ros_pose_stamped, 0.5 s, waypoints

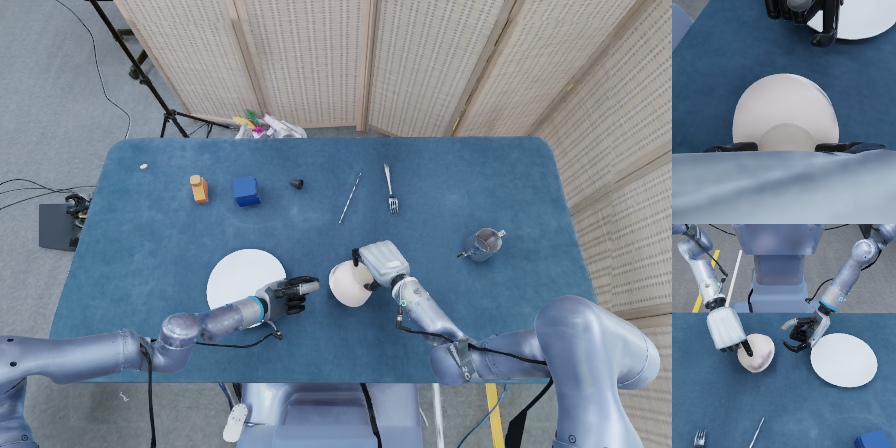R 402 -79 93, -25 52 -82, 91 41 -1, 47, tips -16 96 113, -31 136 133, -29 79 78, -42 81 65, -57 77 56. L 377 29 111, 45 -88 16, 42 5 -91, 31, tips 12 91 115, 30 119 143, 31 72 91, 42 74 73, 59 72 65. Camera 226 -25 849, 38 2 -93, 3 -100 -1
right_pose: {position: {x: 0.4022, y: -0.0789, z: 0.0928}, orientation: {x: -0.517, y: -0.801, z: -0.158, w: 0.255}}
right_gripper: {position: 0.0466}
right_thumb: {thumb_x: -0.0159, thumb_y: 0.0963, thumb_z: 0.1131}
right_index: {index_x: -0.0312, index_y: 0.1359, index_z: 0.1330}
right_middle: {middle_x: -0.0290, middle_y: 0.0787, middle_z: 0.0778}
right_ring: {ring_x: -0.0424, ring_y: 0.0814, ring_z: 0.0651}
right_little: {little_x: -0.0567, little_y: 0.0768, little_z: 0.0562}
left_pose: {position: {x: 0.3774, y: 0.0291, z: 0.1108}, orientation: {x: -0.022, y: 0.648, z: -0.688, w: 0.326}}
left_gripper: {position: 0.0305}
left_thumb: {thumb_x: 0.0117, thumb_y: 0.0915, thumb_z: 0.1145}
left_index: {index_x: 0.0301, index_y: 0.1194, index_z: 0.1427}
left_middle: {middle_x: 0.0312, middle_y: 0.0720, middle_z: 0.0910}
left_ring: {ring_x: 0.0420, ring_y: 0.0737, ring_z: 0.0726}
left_little: {little_x: 0.0589, little_y: 0.0722, little_z: 0.0654}

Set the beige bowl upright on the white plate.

right_pose: {position: {x: 0.4314, y: -0.0739, z: 0.0962}, orientation: {x: -0.487, y: -0.741, z: -0.254, w: 0.387}}
right_gripper: {position: 0.0000}
right_thumb: {thumb_x: -0.0159, thumb_y: 0.0962, thumb_z: 0.1132}
right_index: {index_x: -0.0312, index_y: 0.1350, index_z: 0.1329}
left_pose: {position: {x: 0.3775, y: 0.0292, z: 0.1108}, orientation: {x: -0.021, y: 0.648, z: -0.688, w: 0.326}}
left_gripper: {position: 0.0358}
left_thumb: {thumb_x: 0.0116, thumb_y: 0.0918, thumb_z: 0.1140}
left_index: {index_x: 0.0301, index_y: 0.1193, index_z: 0.1427}
